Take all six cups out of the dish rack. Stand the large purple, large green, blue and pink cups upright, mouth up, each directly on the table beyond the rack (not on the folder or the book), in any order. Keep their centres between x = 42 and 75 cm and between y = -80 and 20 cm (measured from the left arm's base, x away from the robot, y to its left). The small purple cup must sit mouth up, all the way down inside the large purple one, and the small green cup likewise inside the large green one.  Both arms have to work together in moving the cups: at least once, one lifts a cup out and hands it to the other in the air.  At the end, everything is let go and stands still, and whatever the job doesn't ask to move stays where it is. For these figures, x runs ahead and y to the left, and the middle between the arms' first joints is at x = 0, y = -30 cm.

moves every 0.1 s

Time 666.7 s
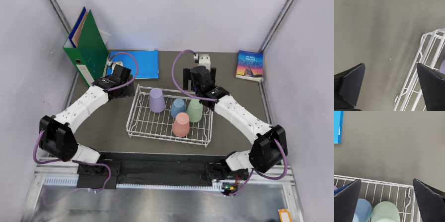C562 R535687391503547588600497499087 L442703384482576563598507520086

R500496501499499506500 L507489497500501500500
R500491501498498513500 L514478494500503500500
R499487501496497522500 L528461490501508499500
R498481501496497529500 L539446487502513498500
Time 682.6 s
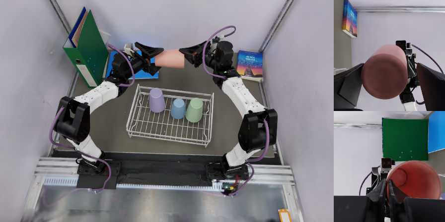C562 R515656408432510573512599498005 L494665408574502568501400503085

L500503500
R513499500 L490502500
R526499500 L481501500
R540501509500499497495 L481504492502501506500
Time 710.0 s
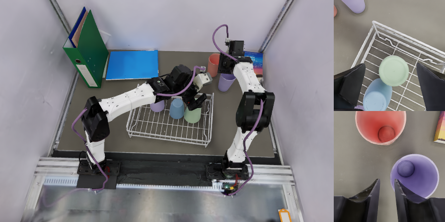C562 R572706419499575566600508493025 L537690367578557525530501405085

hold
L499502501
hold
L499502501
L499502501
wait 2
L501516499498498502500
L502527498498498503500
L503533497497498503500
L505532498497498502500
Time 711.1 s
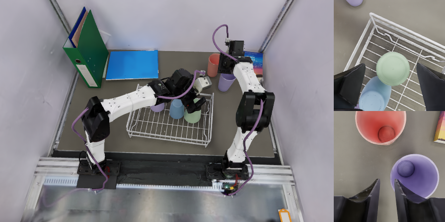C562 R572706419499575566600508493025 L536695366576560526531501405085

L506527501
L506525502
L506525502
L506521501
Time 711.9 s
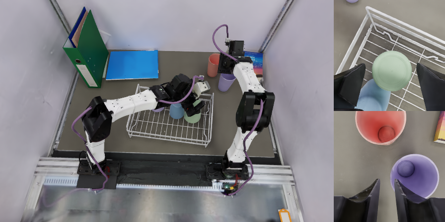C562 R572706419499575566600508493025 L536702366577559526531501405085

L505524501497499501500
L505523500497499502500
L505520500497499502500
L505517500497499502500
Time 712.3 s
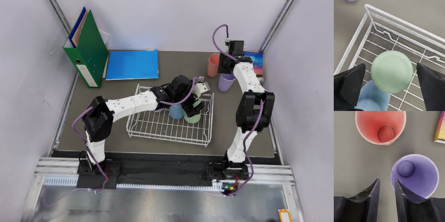C562 R572706419499575566600508493025 L536703366576559526531501405085

L505516500497499501500
L504516500497499501500
L504516500497499501500
L503516500497499502500
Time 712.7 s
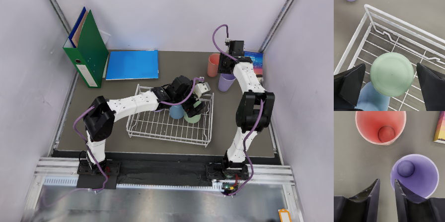C562 R572706419499575566600508493025 L537705366577559526532501405085

L502512499497500502500
L501505499
hold
L500496500
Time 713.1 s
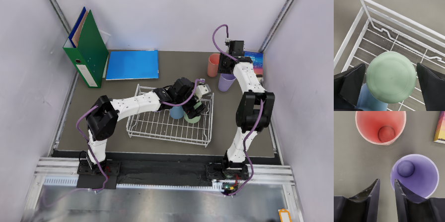C562 R572706419499575566600508493025 L537709366575561525532499405085

L500496501
L499496501
L499496501
L499496501
L499496501
L500496501
L500496501
L500496501
L500496501
L500497501
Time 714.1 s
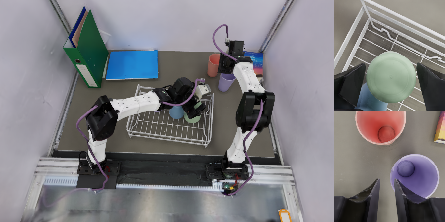C562 R572706420499575566600508493025 L537708366575561525532499405085

L500497500
L500498500501500499460
L500498500501500499460
L500499500501500499460
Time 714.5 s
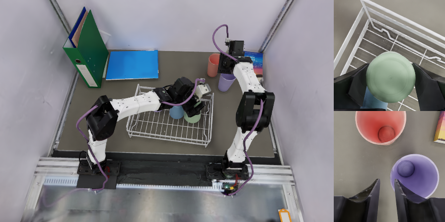C562 R572706420499575566600508493025 L537708366575561525532499405070

L500499500501500500460
L500499500501500500460
L499499500501500500460
R500494499 L497487499500500501490
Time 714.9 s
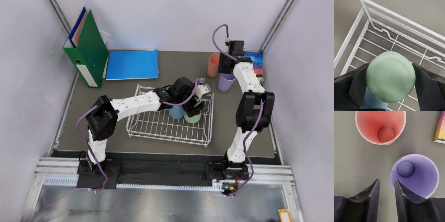C562 R572706420499575566600508493025 L537708366575561525532499405070

R500488499 L495477497499500502490
R500478499 L494455497498500503490
R500471500 L495436497
R499467498499500502500 L497417497
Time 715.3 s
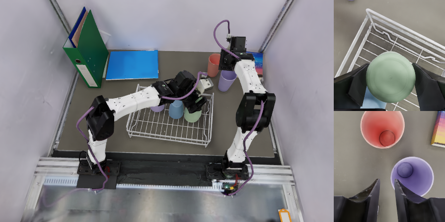C562 R573698421499573568600508494025 L538696366574562525533499405070

R497468494498500505500 L496414496499500500490
R493475491497500510500 L491426500496497497490
R490482489496500515500 L488448506492495494490
R487484487495500520500 L483487512483491490490
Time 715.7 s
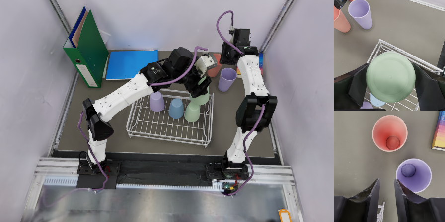C562 R570689421494572570599514495025 L538665368581551529535499406070

R484480487496500523500 L479504519477488485490
R483475488498501525500 L476504522476485478490
R481473488499501526500 L477486521478483470490
R478471487499500527500 L481468519482483464490
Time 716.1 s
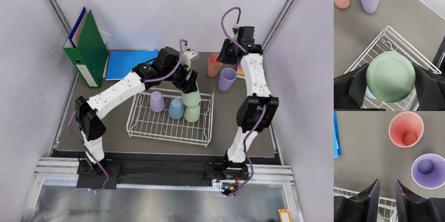C562 R565685419479570568594534493025 L527674376580551532551472418070

R477465486501500528500 L483459520484483461490
R476460485503500528500 L484462521484483461490
R476457485504501528500 L483469523483483462490
R475459486504501528500 L482475523482483463490
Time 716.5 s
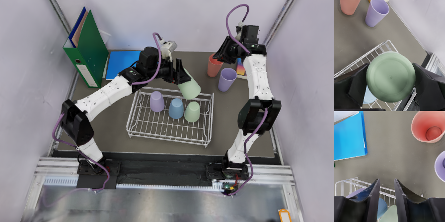C562 R558676416464562570583555493025 L519669384584533543554444438070

R474465487503500528500 L480476524482483463490
R474470488502500528500 L478474524483482463490
R474471489502500528500 L477472524484482463490
R473469489503500527500 L475472524485481463490
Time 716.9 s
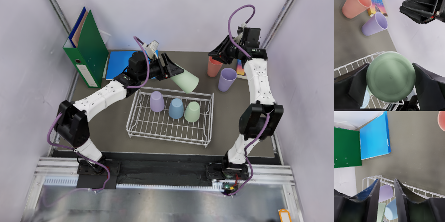C562 R552671414454553571569572492025 L512670390582522553547422460070

R474466490504500527500 L474473525485480464490
R472465489504499527500 L471476527484479465490
R469466489505498528500 L470478528484479465490
R466467489505498528500 L469480527485480466490
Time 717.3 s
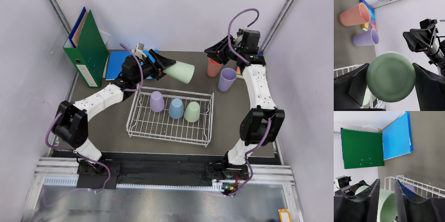C562 R544664412444537574548587492025 L504669399573511568526404487070

R466468489505498527500 L470482526486480468490
R468468490505498526500 L471484524489484475490
R471468491506498525500 L472485523493488480490
R474471492505499521500 L479487516497492487490
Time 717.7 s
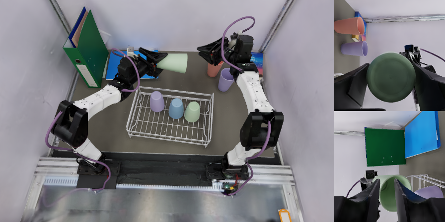C562 R535659411437522574527596494025 L496667406563507577508400503070

R476474492505499518500 L487491510499495491490
R478478493505499513500 L496494503500498494490
R481482494504500510500 L498495502501499496490
R490487496504501506500 L499496501501499497490
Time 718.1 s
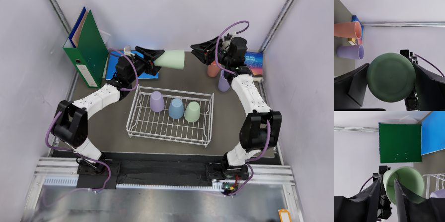C562 R527655409433512573515599497025 L494666408562506579504400505070

R497491498503502504500 L499496501502499497490
R502494498502503502500 L499497501
R503496498502502501500
R502497497
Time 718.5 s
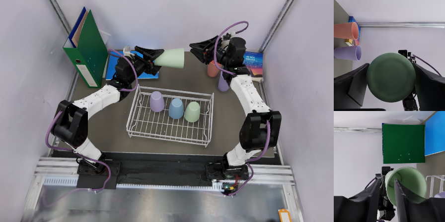C562 R526654410433510574513599498025 L494664408561503579501400503070

R502497497
R502497497 L501502500
R501497498 L501503500
L500504500
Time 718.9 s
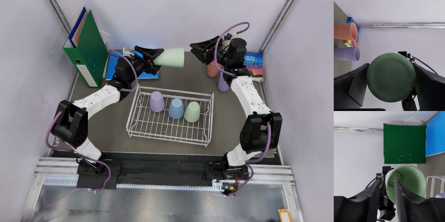C562 R526652409434509574513599500025 L494664408561502579501400502070

L500503501
R500502501 L500503501
R500502501 L501502500
R500502501 L501502500
hold
hold
L500502501
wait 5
R490506499498499501510
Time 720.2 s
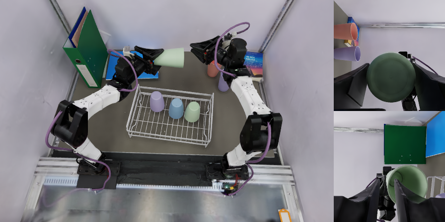C562 R527652409434508575513599500025 L494664408561502579501400503070

R483510498497498502510
R478513497497497502508
R478512499497498502500
R482508502
